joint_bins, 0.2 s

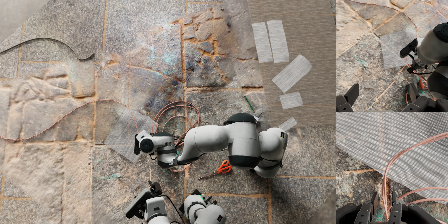R joints 21 32 20 -112 -15 140 8, 469 149 42, -1 0 -100, 66 -75 -1, 29. L joints 3 -65 8 -159 3 123 6, 347 302 403, 49 -1 -87, 0 -100 2, 89. Camera 430 56 1329, 9 -10 -99, -73 -69 0

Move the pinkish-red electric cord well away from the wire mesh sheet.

128 128 128 128 128 128 128 82 128 128 128 128 128 128 128 255
